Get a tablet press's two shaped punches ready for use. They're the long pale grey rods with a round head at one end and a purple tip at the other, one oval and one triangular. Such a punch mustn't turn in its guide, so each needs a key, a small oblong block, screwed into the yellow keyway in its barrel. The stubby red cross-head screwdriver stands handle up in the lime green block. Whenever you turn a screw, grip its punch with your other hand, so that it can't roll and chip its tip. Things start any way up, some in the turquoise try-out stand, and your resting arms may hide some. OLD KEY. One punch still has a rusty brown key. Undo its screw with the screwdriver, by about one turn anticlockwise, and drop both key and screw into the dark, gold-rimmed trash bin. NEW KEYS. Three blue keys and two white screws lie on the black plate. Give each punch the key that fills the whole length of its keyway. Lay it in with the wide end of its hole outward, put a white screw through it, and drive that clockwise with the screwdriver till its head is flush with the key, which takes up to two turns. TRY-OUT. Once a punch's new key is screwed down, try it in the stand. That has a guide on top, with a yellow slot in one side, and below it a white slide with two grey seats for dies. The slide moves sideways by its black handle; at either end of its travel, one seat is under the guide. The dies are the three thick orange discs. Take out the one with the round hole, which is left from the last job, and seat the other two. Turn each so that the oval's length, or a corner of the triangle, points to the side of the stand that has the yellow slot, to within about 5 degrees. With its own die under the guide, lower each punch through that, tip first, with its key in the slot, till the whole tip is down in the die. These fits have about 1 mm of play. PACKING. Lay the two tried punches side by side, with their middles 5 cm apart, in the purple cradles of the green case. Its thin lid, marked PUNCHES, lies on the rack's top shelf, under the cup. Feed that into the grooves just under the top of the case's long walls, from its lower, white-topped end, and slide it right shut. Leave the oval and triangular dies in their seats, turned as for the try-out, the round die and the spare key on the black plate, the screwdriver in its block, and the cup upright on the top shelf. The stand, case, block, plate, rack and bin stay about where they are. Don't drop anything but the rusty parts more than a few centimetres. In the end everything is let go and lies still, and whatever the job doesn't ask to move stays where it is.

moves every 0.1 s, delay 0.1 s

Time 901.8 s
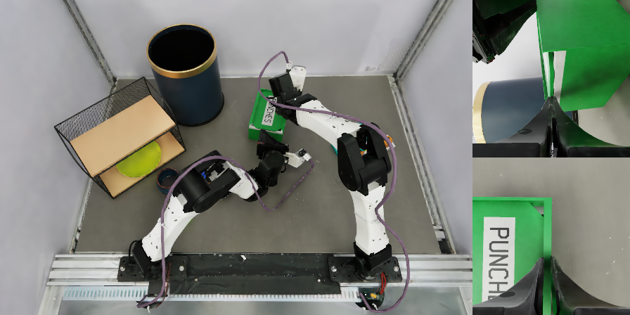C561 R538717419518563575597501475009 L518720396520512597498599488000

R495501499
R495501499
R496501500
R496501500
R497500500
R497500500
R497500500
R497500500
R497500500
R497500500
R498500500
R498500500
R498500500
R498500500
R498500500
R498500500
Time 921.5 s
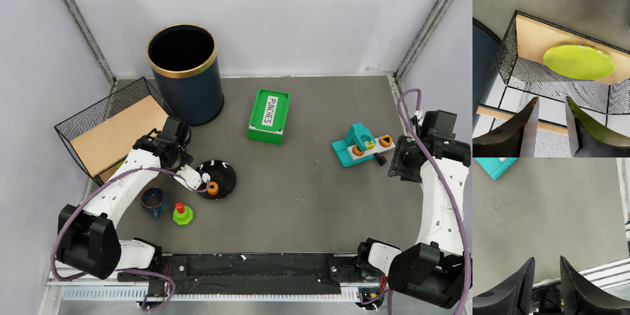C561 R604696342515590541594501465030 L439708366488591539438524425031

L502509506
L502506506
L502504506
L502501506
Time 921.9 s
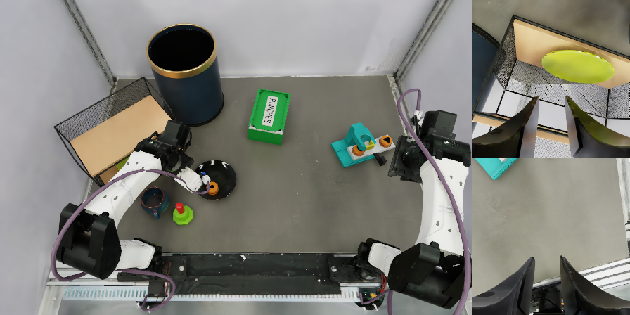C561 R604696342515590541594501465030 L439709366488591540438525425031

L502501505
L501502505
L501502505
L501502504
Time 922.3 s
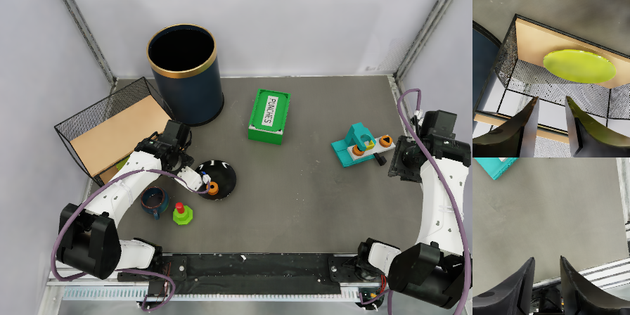C561 R604696342515590541594501465030 L439709367489591541439526426031

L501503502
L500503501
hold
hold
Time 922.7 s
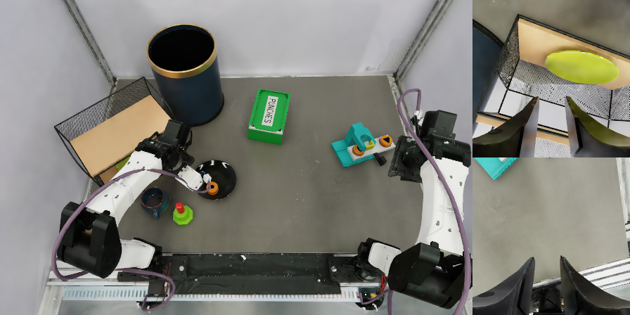C561 R604696342515590541594501465030 L439710367489591541439526426031

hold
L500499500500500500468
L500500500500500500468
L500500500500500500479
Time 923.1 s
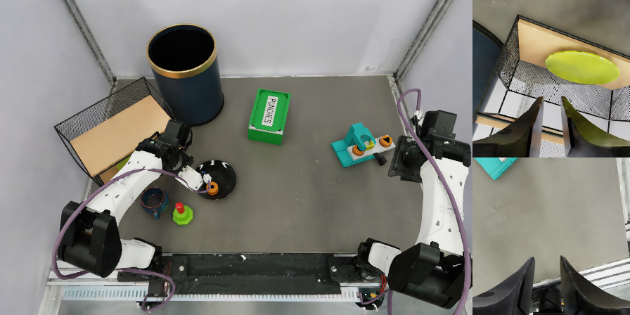C561 R604696342515590541594501465030 L439710367489591541438526426000

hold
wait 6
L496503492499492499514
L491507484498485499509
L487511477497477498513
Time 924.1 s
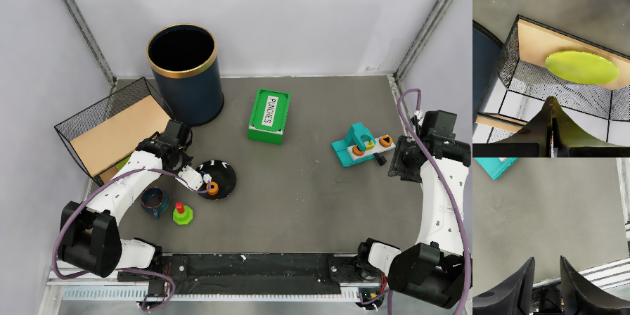C561 R604696342515590541594501465030 L439710367489591541441527424010

L482514471497472499500
L482514469497470500511
L482514468498470501508
L482512469499471501513
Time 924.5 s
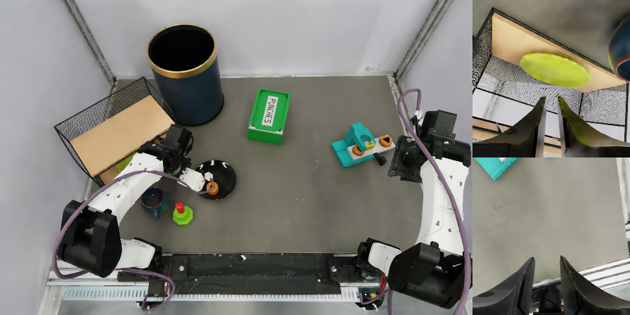C561 R604696342515590541594501465030 L435714360481592535462526411020

L483511471499473502508
L485509474499476502506
L490505481500483502500
L491504483500486502508
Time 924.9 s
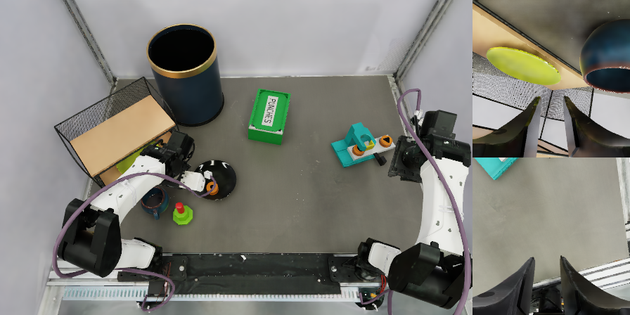C561 R604696342515590541594501465030 L431717355474592530482526405027

L492503484500488503508
L492503484499488503506
L492503485499489503500
L492503485499489503500
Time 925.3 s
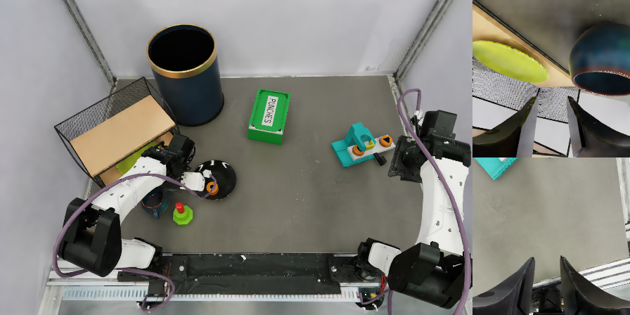C561 R604696342515590541594501465030 L430719352471591528491527404035

L491504485499489503500
L492503486499491503500
L494501489499494503500
L495500491499496503500
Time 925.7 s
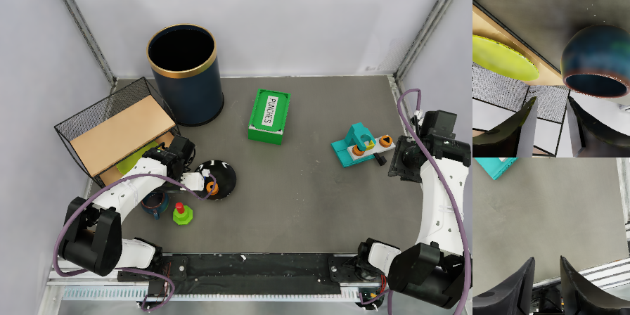C561 R604696342515590541594501465030 L429720350469591526498527404035

L496499493499497503500
L496499493499498503500
L496499493498498503500
L497499494498499503500
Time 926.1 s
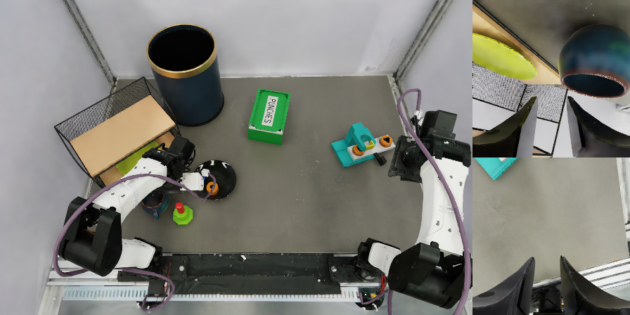C561 R604696342515590541594501465030 L428720349468591526499527404035

L498499496
L499499498
hold
hold
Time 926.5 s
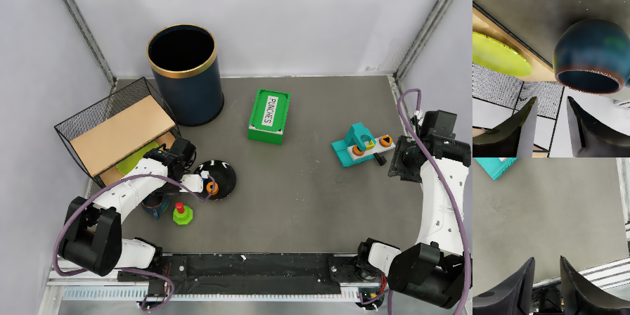C561 R604696342515590541594501465030 L427720348466591524500526403035

hold
hold
L502507504
L504514507
L504514507
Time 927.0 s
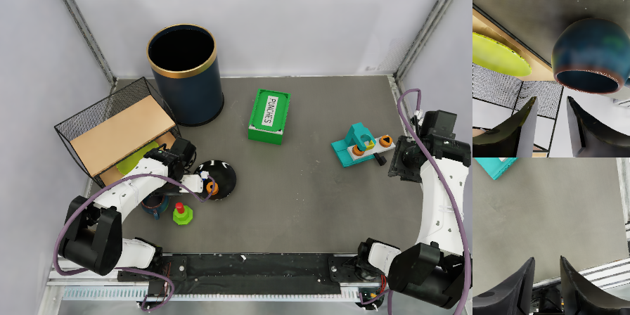C561 R604696342515590541594501465030 L427721348465591523499524403035

L504516506
L503514506504500498500
L503514506504500498500
L503511506503500498500
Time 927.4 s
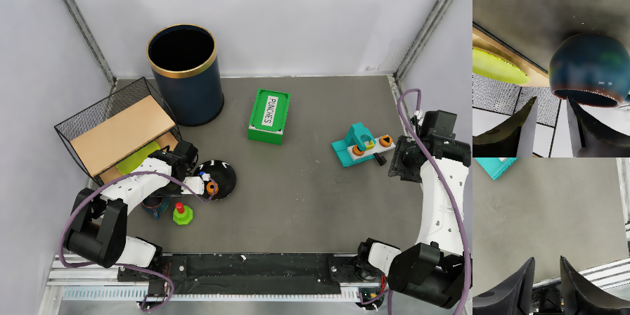C561 R604696342515590541594501465030 L428726348465591522499523403035

L503509507503500498500
L503508507504500498500
L503510505503500499500
L502511504
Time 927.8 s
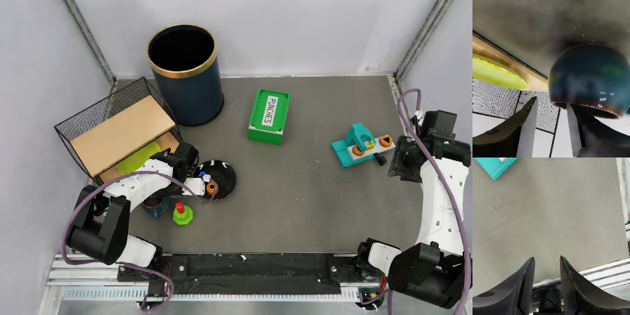C561 R604696342515590541594501465030 L428728348464590523499524403035

L503512504
L505511504502500496500
L507511504502500495500
L508511504501500494500
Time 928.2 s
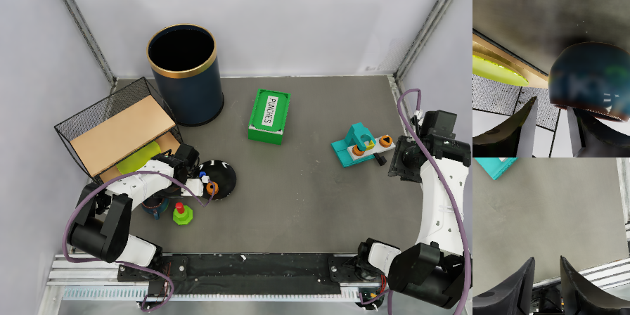C561 R604696342515590541594501465030 L426728349461589524498525403035

L508511504501500494500
L509511503501500494500
L509511503501500494500
L509511503501500493500
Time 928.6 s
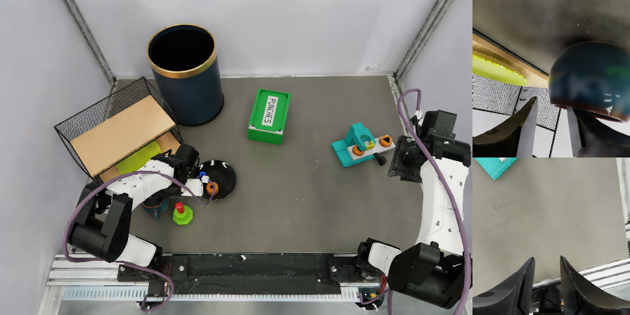C561 R604696342515590541594501465030 L426728349460588524498525403035

L509510503501500494500
L509510502501500494500
L509510502501500494500
L509510502501500494500
L509510502501500494500
L509510502501500494500
L506506502501500496500
L503501501500500498500
L502500501501500495500
L502498501501499491500
L503498501502499485500
